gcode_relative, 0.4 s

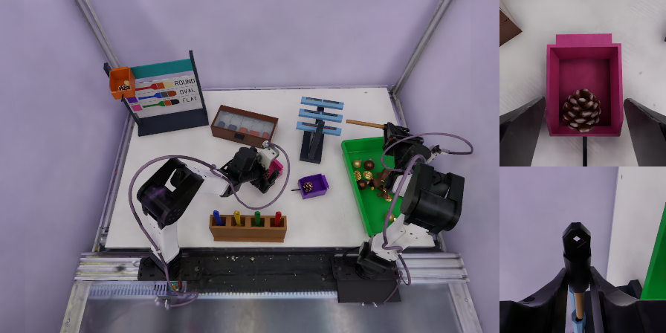R 430 -432 163, 97 -23 -12, -12 2 -99, 22. L 333 -4 31, 51 -63 -58, -78 -63 -1, 86. Camera -157 29 973, 48 2 -88, 0 -100 -3

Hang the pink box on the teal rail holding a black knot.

T1 G91 G1 X0.0 Y0.0 Z0.0 A0.0 B0.0 C0.0 S0.0
T2 G91 G1 X0.2 Y-0.5 Z0.1 A0.0 B-0.1 C0.0 S45.5
